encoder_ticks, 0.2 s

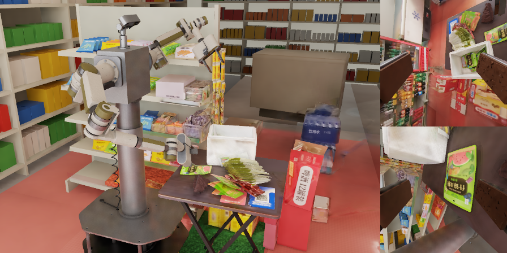R joints -35 45 -89 123 34 -5, 422 -92 127, 4 80 -60, 25 -59 -77, 84. L joints 145 -28 118 -98 -67 -148, 450 226 556, 61 -40 -68, -76 -7 -64, 83. Camera 990 -1678 909, -32 88 -34, 94 34 0
1651,2565,1033,3449,2440,1993,84,3700,1726,3395,931,1287,367,83

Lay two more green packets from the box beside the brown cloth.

1726,2614,1050,3408,2485,2025,84,3703,1722,3394,935,1288,365,84
